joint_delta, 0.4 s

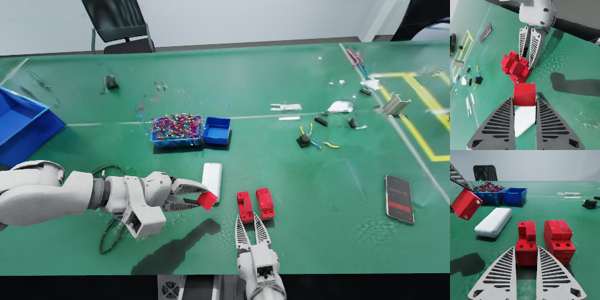R joints -126 -39 -12 -145 35 -29 -31, 424 -149 31, 85 15 -50, 18 -98 0, 41. L joints -16 65 121 -128 -7 5 -29, 464 -9 123, 24 -62 -75, -59 52 -62, 44. Camera 305 -114 630, 53 6 -85, 5 -100 -5

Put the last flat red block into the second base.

R500500500500500500500459 L503485473548912239555490
